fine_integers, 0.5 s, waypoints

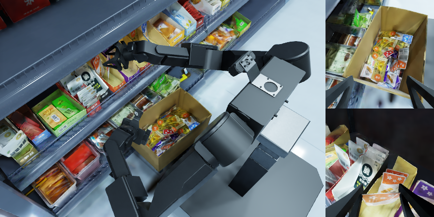R 600 151 697, 74 57 -34, 64 -76 11, 56. L 351 214 493, 16 -73 -66, -98 -21 -1, 83. Camera -86 559 1455, 38 -42 -83, -74 -67 0
60030,15071,69717,-21754,-8894,-15862,5620,35143,21389,49297,19202,-15628,8773,8337

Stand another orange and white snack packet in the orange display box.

63549,15305,68462,-23172,-7883,-14505,5191,35151,21401,49296,19207,-15629,8772,8430
